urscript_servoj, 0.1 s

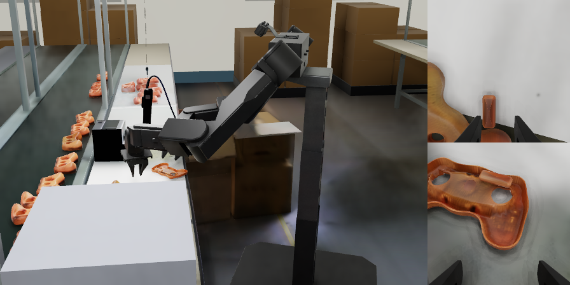R joints -34 10 33 -56 -11 62 20, 578 17 31, 9 81 -58, 99 -11 0, 56. L joints 43 -38 -48 67 50 -34 -69, 611 274 60, 14 -18 -98, -79 -62 0, 25. Torso joints 60. Base. Camera -122 1827 797, 26 -90 -34, -96 -27 0
servoj([-0.6007, 0.1793, 0.5732, -0.9782, -0.1997, 1.0885, 0.3415]) # right
rq_move(113) # right
servoj([0.7494, -0.6665, -0.8368, 1.1646, 0.8742, -0.6007, -1.2072]) # left
rq_move(191) # left
set_torso([0.060])
set_base([0.000, 0.000, 0.0000])

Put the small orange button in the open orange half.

servoj([0.7500, -0.6665, -0.8447, 1.1371, 0.8678, -0.6288, -1.1855]) # left
rq_move(188) # left
set_base([0.000, 0.000, 0.0001])
